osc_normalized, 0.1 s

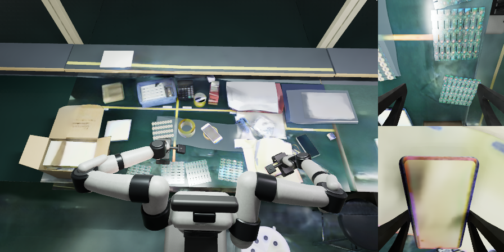R 281 -454 69, 0 0 -100, 91 41 0, 74. L 308 175 182, 0 0 -100, -100 2 0, 89. Camera -93 33 1268, 47 2 -88, 1 -100 -1

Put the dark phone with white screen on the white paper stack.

[-0.015, -0.020, -0.053, -0.004, 0.001, 0.000, 0.27, 0.000, 0.000, 0.000, 0.000, 0.000, 0.000, -0.98]
